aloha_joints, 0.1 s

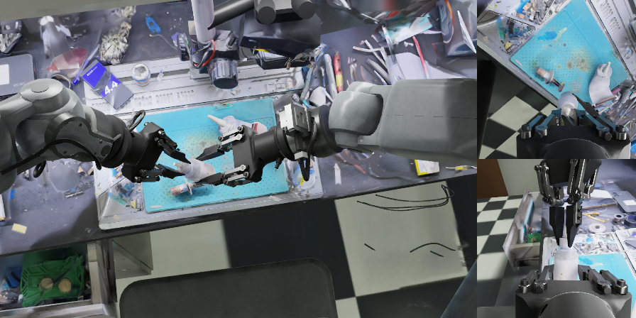R joints 55 54 -129 107 85 20 -27, 386 7 105, -3 81 -58, 100 -2 -7, 37. L joints -55 -48 103 -108 142 5 -43, 387 33 142, -8 -51 -85, 77 -57 27, 21. Camera 115 -22 1209, 25 -3 -97, -13 -99 0
[-0.953, -0.832, 1.800, -1.881, 2.483, 0.079, -0.743, 0.23, 0.963, 0.943, -2.243, 1.863, 1.479, 0.357, -0.463, 0.42]

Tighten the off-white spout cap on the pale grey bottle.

[-0.947, -0.826, 1.793, -1.881, 2.487, 0.079, -0.745, 0.12, 0.963, 0.943, -2.243, 1.863, 1.479, 0.357, -0.463, 0.00]
